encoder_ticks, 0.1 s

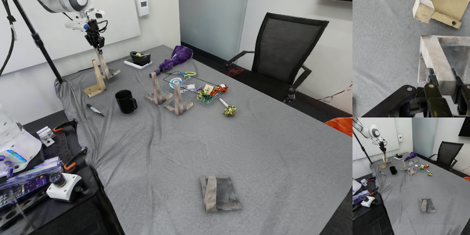R joints 17 22 23 -111 -10 131 20, 482 386 218, -2 2 -100, -39 92 2, 19. Camera 263 -713 611, 40 62 -68, 81 -59 -6
2238,2295,2312,787,1933,3535,2278,19

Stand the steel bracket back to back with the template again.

2229,2247,2281,677,1962,3616,2433,0
